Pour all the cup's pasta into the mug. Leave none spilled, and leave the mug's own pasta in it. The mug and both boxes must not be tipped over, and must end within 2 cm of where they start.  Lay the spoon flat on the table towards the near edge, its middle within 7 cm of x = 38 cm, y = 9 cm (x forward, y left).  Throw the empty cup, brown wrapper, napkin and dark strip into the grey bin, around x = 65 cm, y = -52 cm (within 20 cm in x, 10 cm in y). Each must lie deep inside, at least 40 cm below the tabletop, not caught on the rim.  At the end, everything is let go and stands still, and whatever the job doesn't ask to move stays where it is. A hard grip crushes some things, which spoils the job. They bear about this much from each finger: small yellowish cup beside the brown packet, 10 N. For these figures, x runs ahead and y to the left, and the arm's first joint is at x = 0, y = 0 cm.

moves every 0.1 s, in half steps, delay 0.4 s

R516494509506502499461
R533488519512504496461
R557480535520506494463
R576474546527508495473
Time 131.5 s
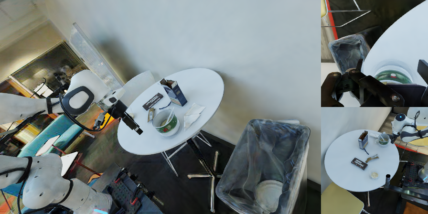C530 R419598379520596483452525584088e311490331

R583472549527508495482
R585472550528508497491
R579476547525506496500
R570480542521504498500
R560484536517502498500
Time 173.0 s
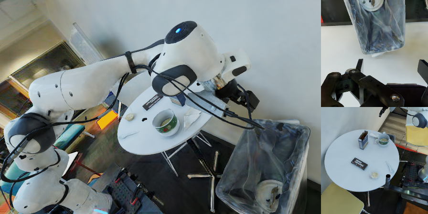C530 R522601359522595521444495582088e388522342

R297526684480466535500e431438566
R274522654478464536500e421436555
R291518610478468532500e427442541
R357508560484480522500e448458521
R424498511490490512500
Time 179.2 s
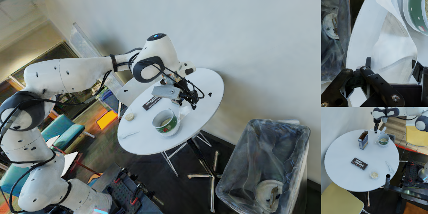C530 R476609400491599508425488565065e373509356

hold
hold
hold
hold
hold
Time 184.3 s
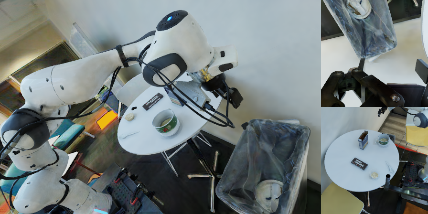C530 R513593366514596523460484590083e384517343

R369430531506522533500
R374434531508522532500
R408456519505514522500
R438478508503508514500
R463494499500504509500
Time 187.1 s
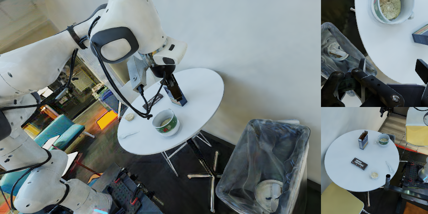C530 R476572379487594532490467594083e365502344

R307580704534534559500e447476528
R356554635520528542500e454478515
R344552621516532548500e448476514
R326550617514540556500e443474512
R295560622511548569500e437472513
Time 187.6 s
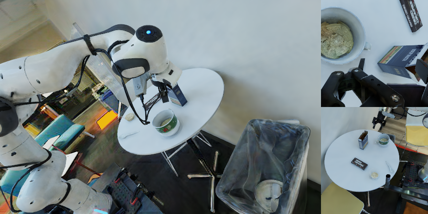C530 R453585414466577554510447584083e363501349

R279574608502550576500e434472512
R280580580494550578500e432474509
R293578549487550575500e436474502
R314572521482548568500e437476497
R341564498479544559500e441476491
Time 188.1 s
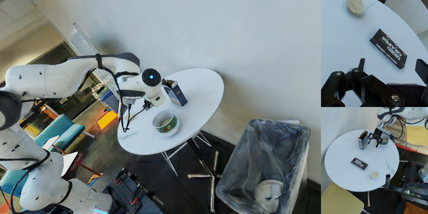C530 R420596443452552571548448571083e357499354

R370554485476540549500e446478488
R401540480479532538500e453480484
R435524480484524525500e462484484
R467510486489514513500e472488485
R489502492491510505500
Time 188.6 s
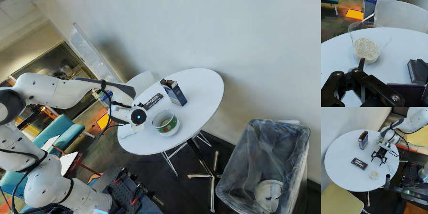C530 R383611453453534581582484555083e350497358

R501498497494506501500
R502498499495506498500
R502498499495504498500
R502500499495504498500
hold
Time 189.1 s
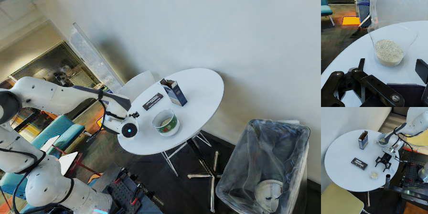C530 R372616451456532584589499547083e346495357

hold
hold
hold
hold
hold
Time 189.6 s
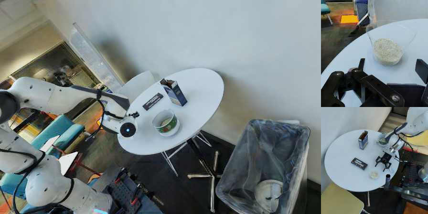C530 R372616451458534584589500545083e345494356

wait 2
R499506512
R497510524
R489518547
R484528563
R477534573
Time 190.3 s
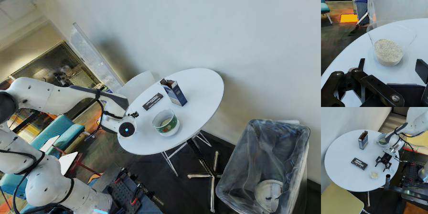C530 R372616451458535584590500545083e344494356

R476540578
R482540568
R488536558
R497530545
R501526536
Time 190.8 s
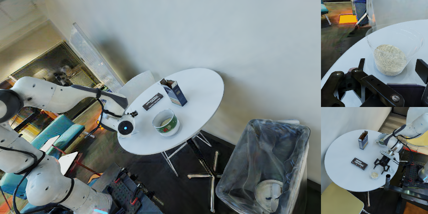C530 R369617457459535584590501544083e344495358

R504520525
R506518520
R507500514
R508486511
R508470511
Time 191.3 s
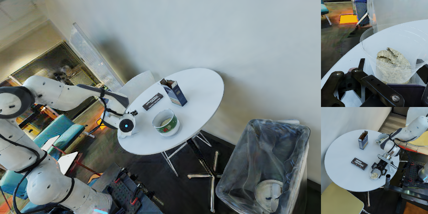C530 R364621466458535584590502544083e346497364

R505456509
R503434505
R501416502
R504404478
R506396456
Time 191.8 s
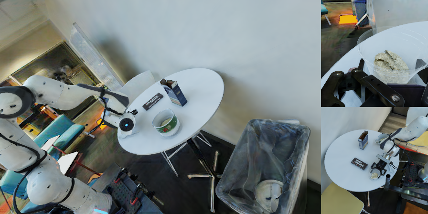C530 R365619467459534584590501544083e346497364

R510394434
R517394416
R516402415
R512408419
R500434441502496504500
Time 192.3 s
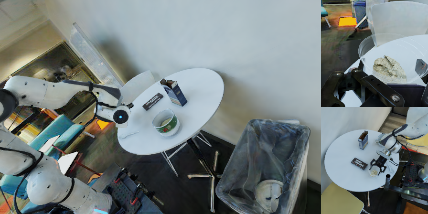C530 R366604467459534584590500544083e338493356

R493460461502494504500
R488482477502492504500
R487492484503492505500
R492496489503492505500
R493494490503492505500
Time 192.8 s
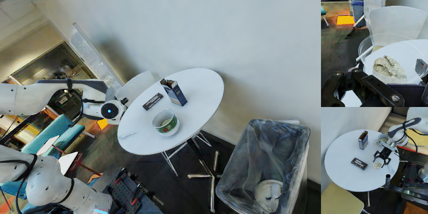C530 R371590457461536585591499542083e326490343

R498494492502494504500
R502496495
hold
hold
R502500504
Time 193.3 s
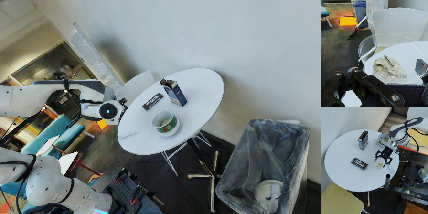C530 R369588454459535584590500544083e324489340

R502500504
R503500505
R503500505
R502502504
R502502504
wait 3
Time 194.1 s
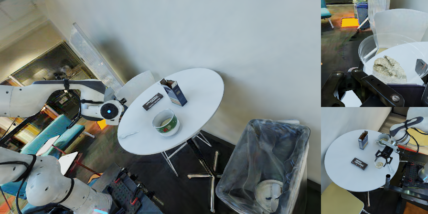C530 R370587453458534584589500545083e324489340

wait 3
R509500484498502505500
R523500467497502511500
R543498444493504517500
R557496429492508523500
R565494422492508527500
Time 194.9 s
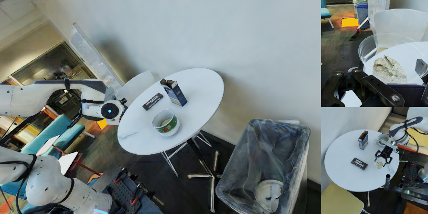C530 R370588454458535584589501545083e325489341

R546494446495506521500
R544496447495506521500
R545498444492504523500
R553496433491506525500
R545496449495504521500
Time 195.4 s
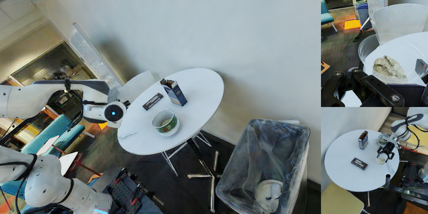C530 R378588443456534583590513542083e326489340

R549494447495506521500
R549496443492504524500
R558496433492506527500
R547496448495504521500
R551496446495504521500
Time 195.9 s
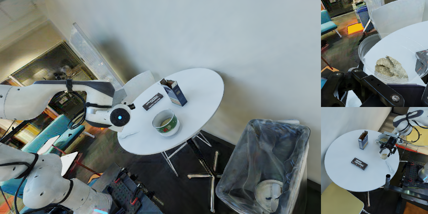C530 R386587432455532583589526538083e330490339

R552496443492504523500
R558494435491504525500
R548494450494504519500
R551494446495504521500
R552496443494504523500
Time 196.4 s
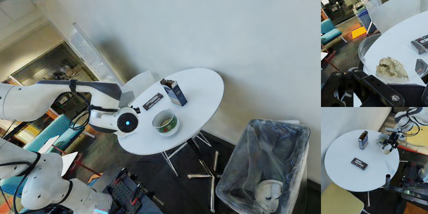C530 R394587421453530583585540533083e336491340

R558496433492504527500
R548496450494504519500
R552496448493504522500
R554496444492504524500
R559494437492504527500
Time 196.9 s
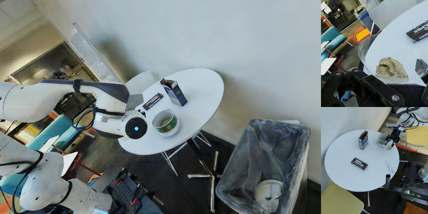C530 R403587409452528583580554528083e343492341

R562494442489502535500
R560496450487502541500
R550496474488500545500
R541498492487498548500
R531498504488498545500
